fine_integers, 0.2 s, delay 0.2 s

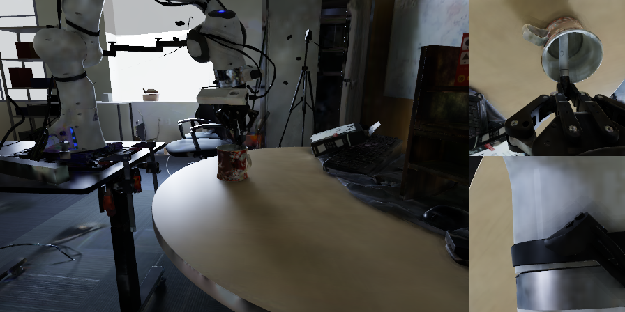R 569 -96 116, 12 31 -94, -94 35 0, 17. Camera 631 -951 269, -9 97 -24, 100 9 0
56914,-9574,11569,-16321,23392,2739,1718

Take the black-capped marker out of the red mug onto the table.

58149,-4447,18186,-17621,25289,662,0
